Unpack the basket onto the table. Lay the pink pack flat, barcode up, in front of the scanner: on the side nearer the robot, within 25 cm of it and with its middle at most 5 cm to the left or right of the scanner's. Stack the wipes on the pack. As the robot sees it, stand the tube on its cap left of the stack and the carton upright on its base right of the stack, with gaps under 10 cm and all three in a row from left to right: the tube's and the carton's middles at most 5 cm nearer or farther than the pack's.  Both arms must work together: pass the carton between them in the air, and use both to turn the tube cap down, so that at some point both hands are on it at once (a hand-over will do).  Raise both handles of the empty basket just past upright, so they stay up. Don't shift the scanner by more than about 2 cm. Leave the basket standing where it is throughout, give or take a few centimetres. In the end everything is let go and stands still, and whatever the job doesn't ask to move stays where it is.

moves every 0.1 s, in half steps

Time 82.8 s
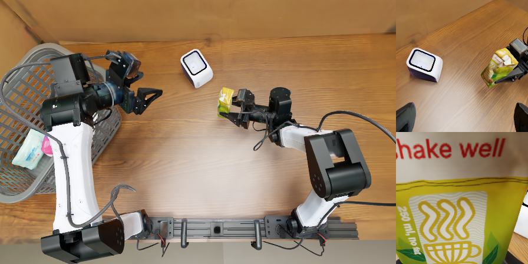C570 R515693342407519532532497595046 L464640336567550555568488428079

R550594555487538497500 L411508527479464507500
R549590550489536499500 L409508525479464507500
R539584538489530499500 L408512521481468505500
R530576527489522499500 L407512517481470502500
R527572520489518499500 L403514515483470501500
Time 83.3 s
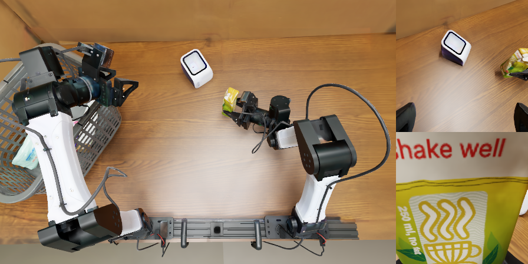C570 R520705348412519544545498589046 L446640340552559562583484446079

R524558516490514498500 L429512512488478502500
R521542513492512499500 L430516509487480500500
R519528510494510499500 L424516506486482499500
R519524510494510499500 L408520508486478499500
R518526509493508498500 L427520509490484500500
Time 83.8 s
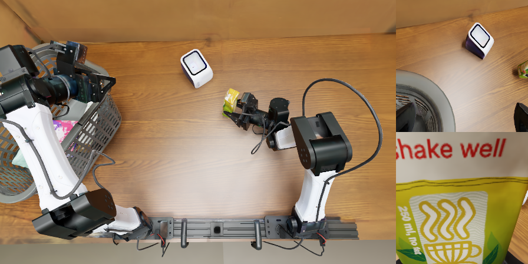C570 R520708349414519546547500588046 L431641342542564564590481460079

R518526509493508498500 L430526506490486500500
R514522507496506498500 L426530504487488500500
R508514504 L413536504486486499500
R504506502 L431534505489490499500
R501500502 L436540504488492502500
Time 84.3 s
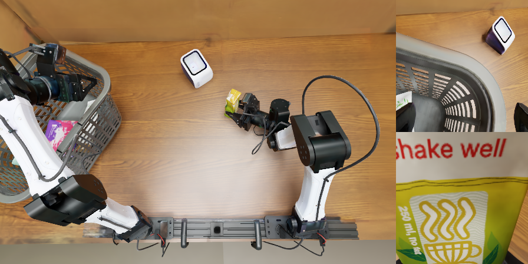C570 R522712350415522549550502587046 L416646343536569563593478470079

L437546503486492501500
L424556503484490500500
L439552501486492499500
L445558499486494501500
L449564498484496503500
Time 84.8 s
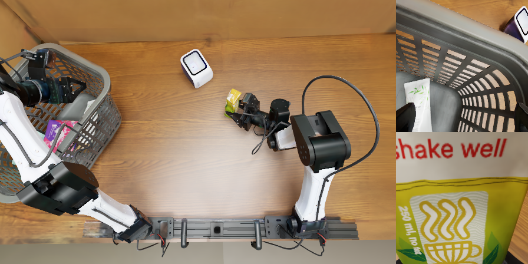C570 R522712350415522549550502586046 L405654344532574559595477477079

L442574499481496502500
L451566497484496500500
L456574494483496501500
L460576492483496501500
L458592490480496501500
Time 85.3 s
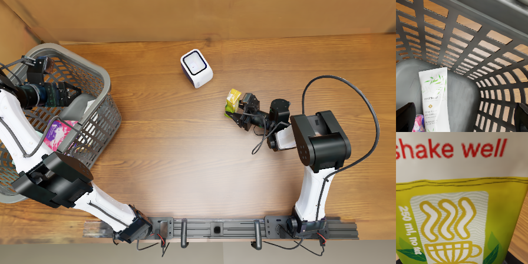C570 R522712350415522549550502586046 L396664344528579554596479481079

L465590490480498498500
L472602485477498498500
L476606484477498498500
L476612481476498499500
L481602480477498498500
